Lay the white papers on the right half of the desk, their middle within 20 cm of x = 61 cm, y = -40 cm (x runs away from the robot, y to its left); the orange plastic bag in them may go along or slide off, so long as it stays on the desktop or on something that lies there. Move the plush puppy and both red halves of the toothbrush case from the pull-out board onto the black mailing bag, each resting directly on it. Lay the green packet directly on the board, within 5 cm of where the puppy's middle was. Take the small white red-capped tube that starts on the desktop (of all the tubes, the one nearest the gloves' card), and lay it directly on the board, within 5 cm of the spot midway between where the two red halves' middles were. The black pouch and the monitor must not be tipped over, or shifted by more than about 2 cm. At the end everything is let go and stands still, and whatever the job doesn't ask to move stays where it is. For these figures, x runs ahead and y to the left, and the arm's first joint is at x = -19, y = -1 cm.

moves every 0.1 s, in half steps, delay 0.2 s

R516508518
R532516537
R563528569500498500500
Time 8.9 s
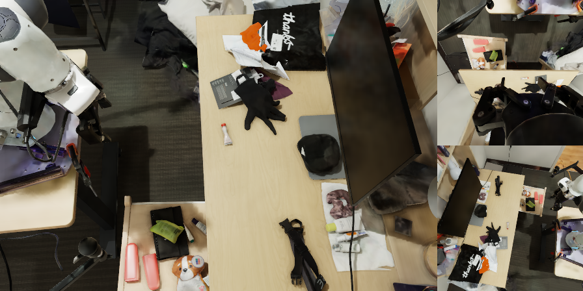C564 R441693358524597505489497599088e315608396

R588540594500498498500
R609552614500496500500
R620560621
R624562624501498502500
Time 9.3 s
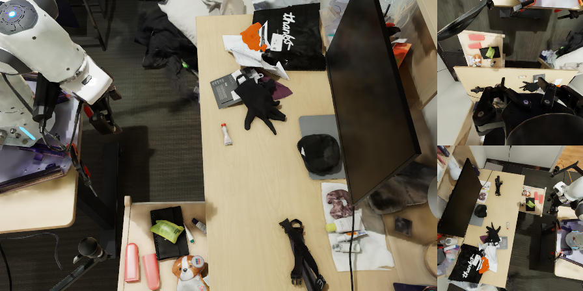C564 R450696369525597505486498599088e320606394

R628564623501498502500
R633560620
R635560619500498502500
R639560620
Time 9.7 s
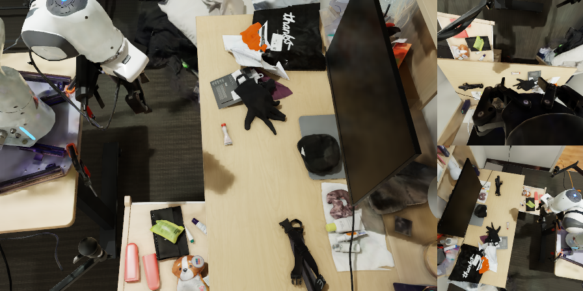C564 R467705391526596506483498598088e340600393

R641562622500498502500
R640564624
R641564626500498500500
R641566626
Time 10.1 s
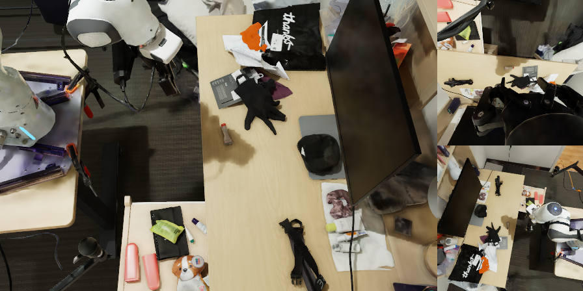C564 R483713409525597506480499598088e361598398

R643566629500498500500
R643566629
R645566629502498500500
R644566631
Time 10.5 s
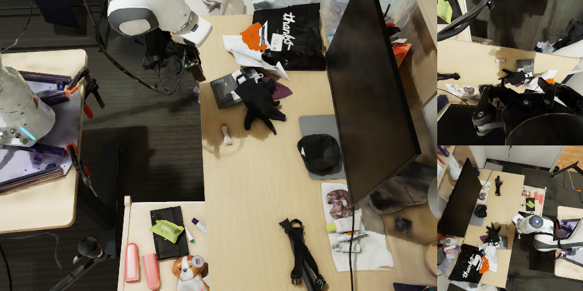C564 R497720424525597506477500597088e379601405

R646566632502500499500
R644566633500500498500
R643566635500498498500
R640568632
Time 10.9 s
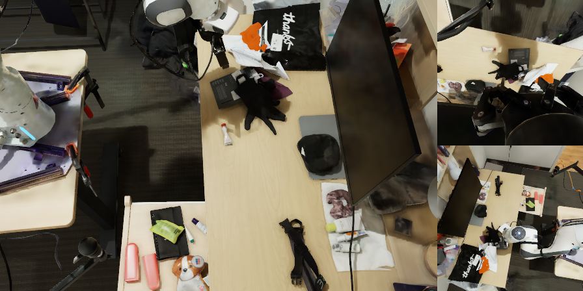C564 R515728443526596507475500597088e397610414

R639568630500498500500
R630576615
R623584603
R599588572
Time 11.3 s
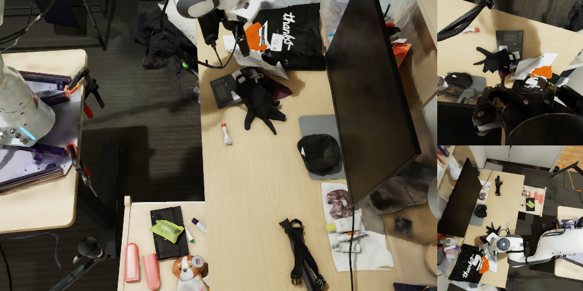C564 R531736461527596508473499596088e412624423

R580588549498500501500
R557564527
R539536516
R527512509
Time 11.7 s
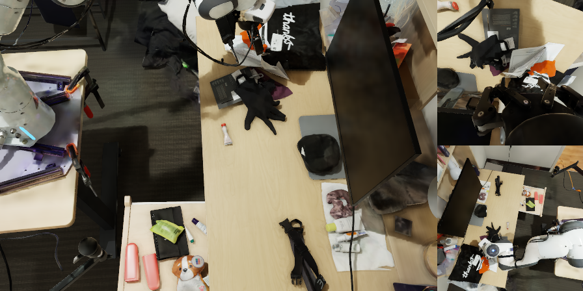C564 R541749470526596508472500596088e421637428

R519498505
R514494503
R512496501
R510500500
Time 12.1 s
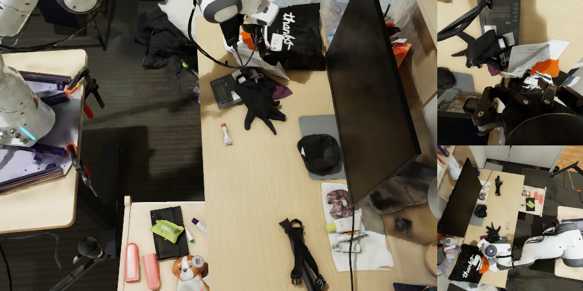C564 R543750471526596508472500596088e423642429

R509504498
R505506497
R502506499
hold
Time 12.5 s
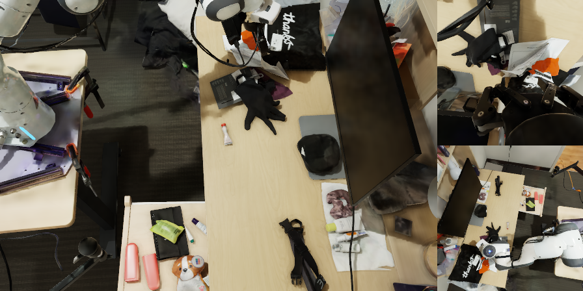C564 R544750471526596508473500596088e424643429

hold
hold
R498496500
R498496501
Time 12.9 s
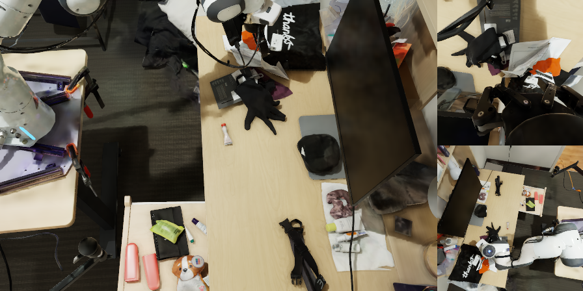C564 R544751471526596507473500596088e424644429

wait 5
R503522503
R509548504
R519580507
R528604511502502499500
R536602511
R540590512503500495500
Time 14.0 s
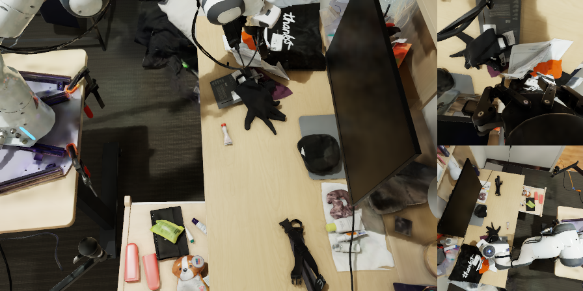C564 R544759471524597506473500596088e426649430

R540572512504500493500
R538558512504500493500
R532536510504500493500
R529522509503500495500
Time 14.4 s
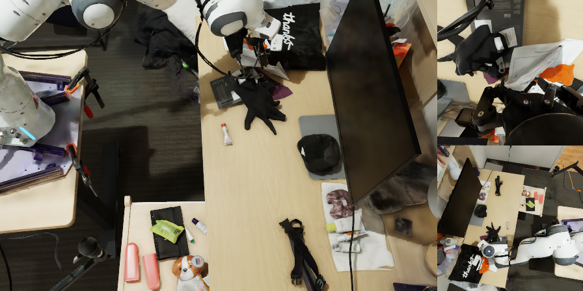C564 R546769472524597506473501596088e429657431

R523512508503500495500
R519506507503500495500
R516506504
R514506503
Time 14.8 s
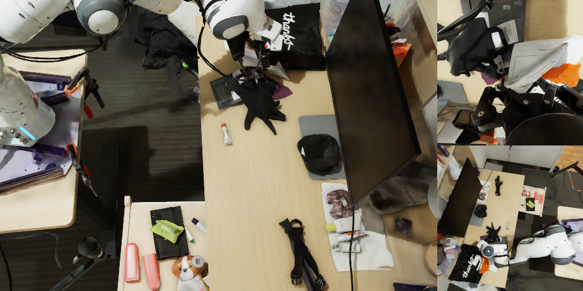C564 R548771472525597506473501596088e430661431

R512508503503500497460
R510508502503500497460
R505506503502500499460
R501502502502500500460
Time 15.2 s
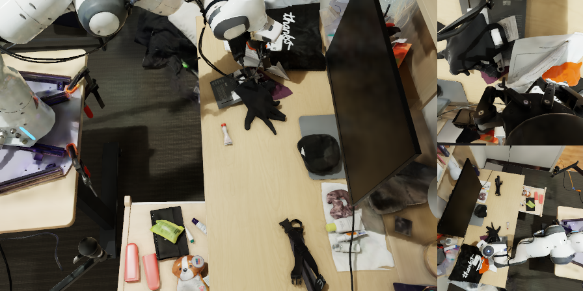C564 R550772472526596507473500596075e430663431

R500498502500500500460
R500496502500500500460
R498498501500500500460
R498498501500500500460
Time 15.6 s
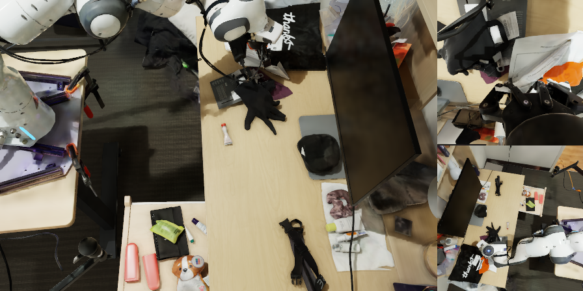C564 R550772473527596507473500596053e430664431

R498498501500500500460
hold
hold
hold
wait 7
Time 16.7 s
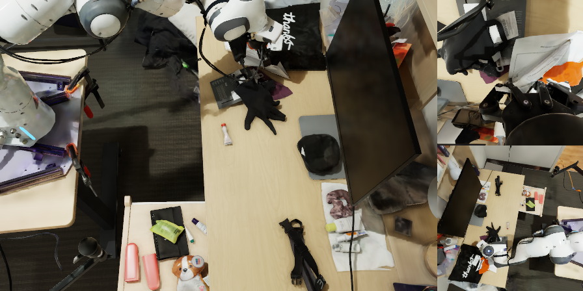C564 R550772473527596508473500596053e430663431

R497500497
R497500497
R497500497
R499500498
R499500498
R499500496
R499500496
R495474497
R493448496
R490414498
R486390499
R479378486
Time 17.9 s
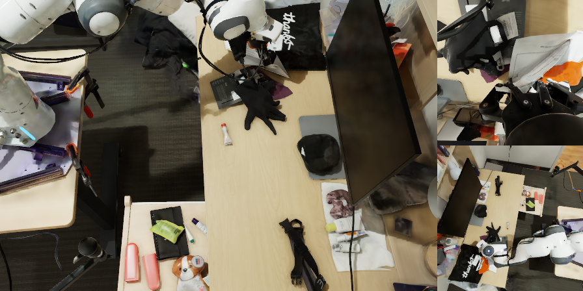C564 R551766473528596508474500596053e429658431

R472378472499502506490
R465400434498510508490
R461424400498516508490
R461458368500522508490
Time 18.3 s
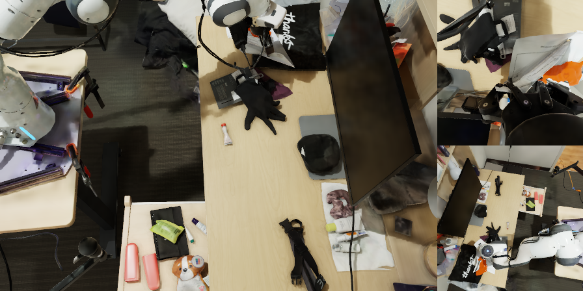C564 R551750471530595508475500597053e426648429

R461480352500526508490
R464492349500528506490
R467496352501528504490
R470496358503528503490
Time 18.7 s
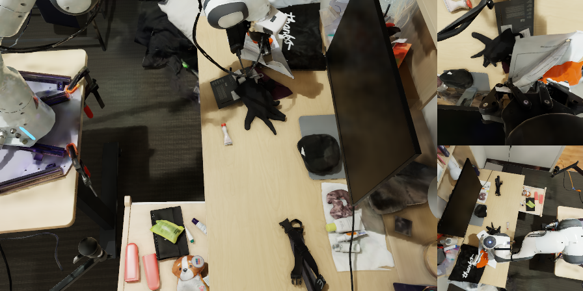C564 R547745449528596503486501599053e423638424

R471494363503528503490
R473492363503528503490
R474492364504528501490
R478492365504528501490
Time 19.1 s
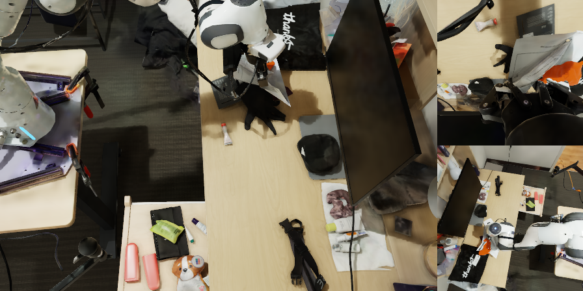C564 R544745425526597499501501600053e421632417

R480492365504528501490
R482494366502528500490
R484494368502526500490
R486494369502526500490
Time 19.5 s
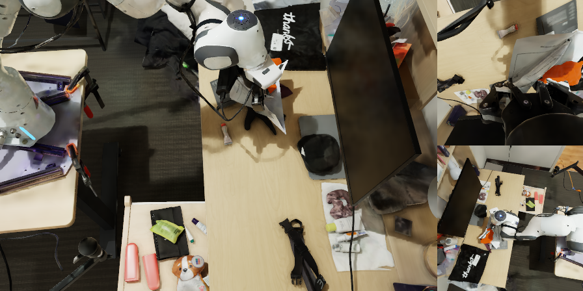C564 R541745402525597495515501599053e420629410

R486494369504526501490
R488496369504526499490
R488498367504526501490
R489504371504526501490
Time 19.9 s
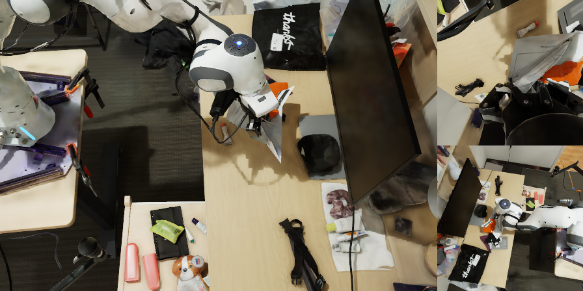C564 R538744376524597491531501595052e420628403

R492510374504524501490
R495524381505522503490
R498538386505520503490
R504558394505516505490
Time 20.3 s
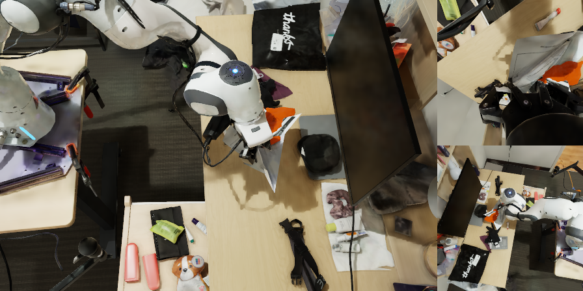C564 R534744355523597489544500590052e421629397

R511570400505514505490
R516584411507510506490
R520592420507506506490
R522596429509504504490
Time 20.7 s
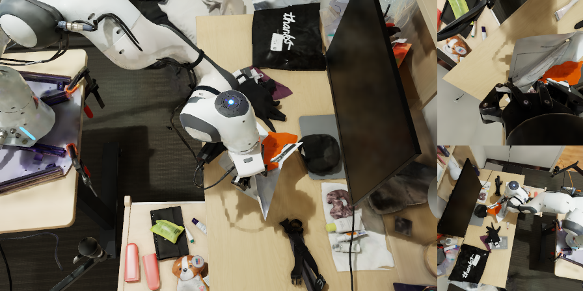C564 R531751341521597488552499585052e423633391

R525598434510504502490
R527592451510502502490
R528584464510500502490
R531570485508498502490
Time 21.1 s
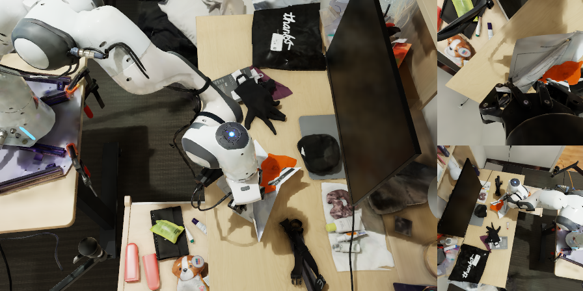C564 R529763329518598489557499582052e427642385

R531560500508496500490
R531542508506496500490
R529528509506496500490
R527516507506496500490
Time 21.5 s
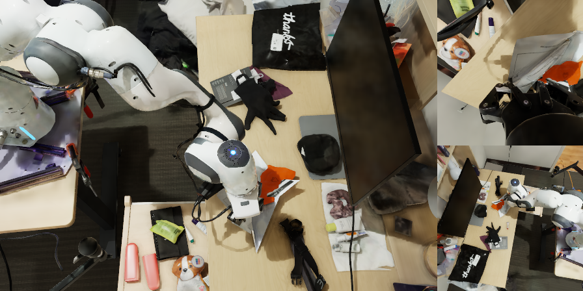C564 R530772326517598490557499582052e430648382

R523512506506496500490
R521510505506496500490
R519512507506496500490
R520510503504496499536
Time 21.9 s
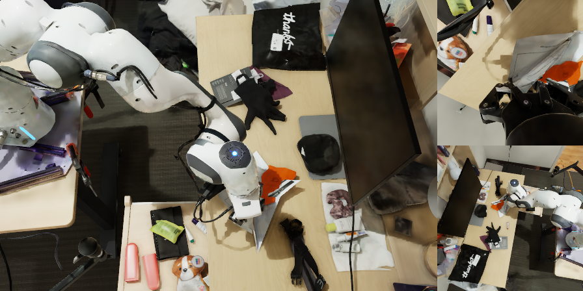C564 R531772327517598490557498582052e430650382

R516506500502498499536
R515500500500498498536
R508496500500498498527
R504496501500498500519
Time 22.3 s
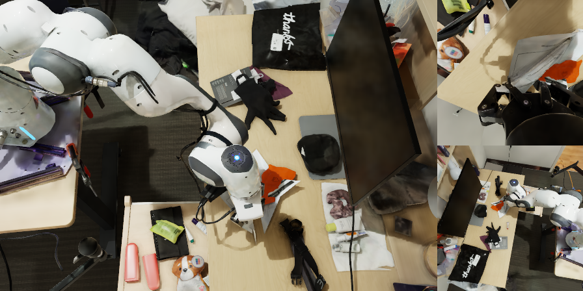C564 R533774327518598492556496583069e431652380

R500496502500500500510
hold
R496500501
R496500501
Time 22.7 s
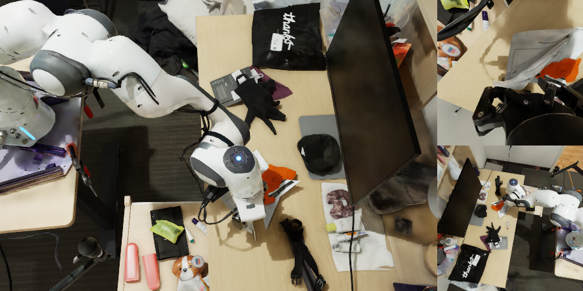C564 R534774327518598493556496583088e431653380

R496500501
R496500501
R496500501
R496500501
R496500501
R496500501
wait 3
R500496500
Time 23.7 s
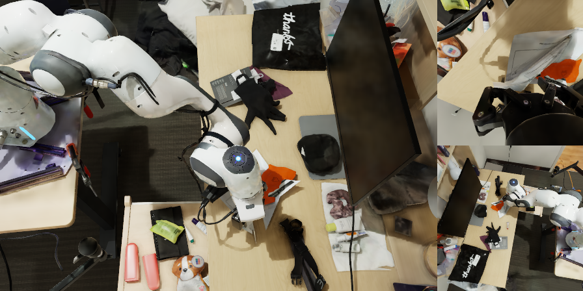C564 R533774327518598493556496583088e431653380

R500496500
R500496500
R500496500
R500496500
R500496500
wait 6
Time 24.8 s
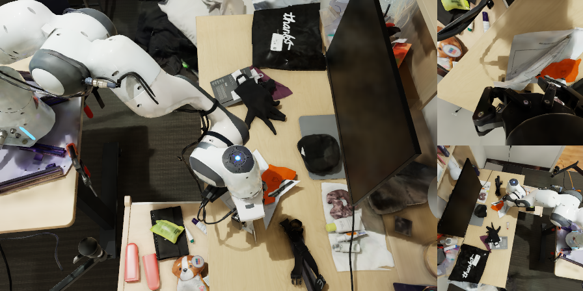C564 R533774327518598493556496583088e430651380

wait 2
R496472499
R493446502
R478410499498502500500
R462384497500506498500
R413400476500522492500
R371424457500536485500
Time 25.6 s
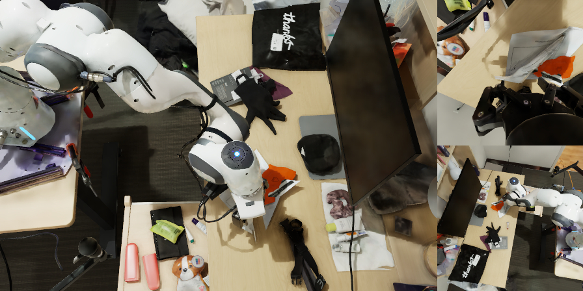C564 R533764326520598491557495582088e428645381

R334464440497548481500
R314494437495552478500
R311522438493554478500
R319540440491552479500
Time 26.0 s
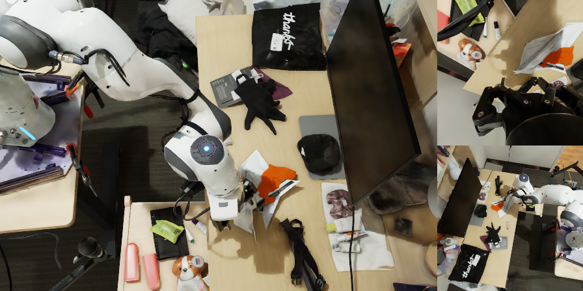C564 R512756315528594482574490566088e419631381

R333558444491550479500
R349572445491546479500
R378586445490540481489
R402598438489536485489
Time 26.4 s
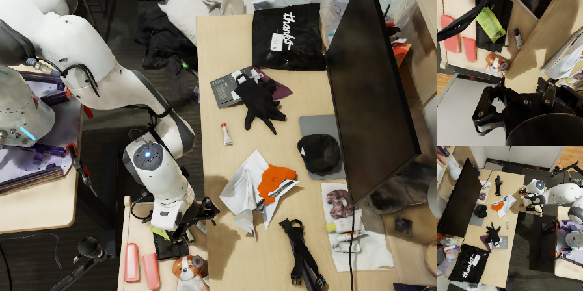C564 R486764305531590468588485545086e414628374

R451600442493524488493
R492600451496516491500
R520574468500508494500
R537546476500502494500
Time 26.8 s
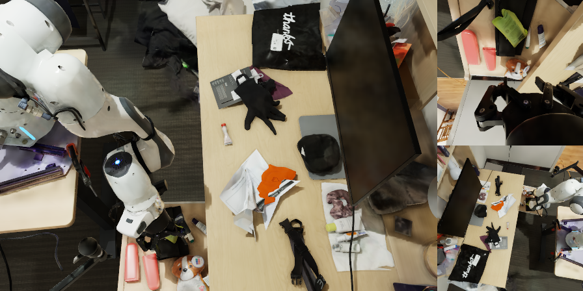C564 R473775299529587461593484534077e413633365

R539524483500500494500
R534514486
R530512489
R525512490
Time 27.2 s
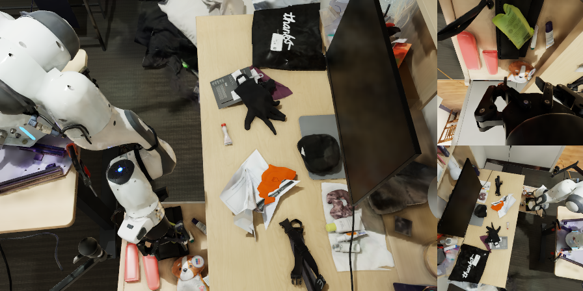C564 R475779297530587460593483533078e415638361

R520514493
R512514493
R505510495
R501504496
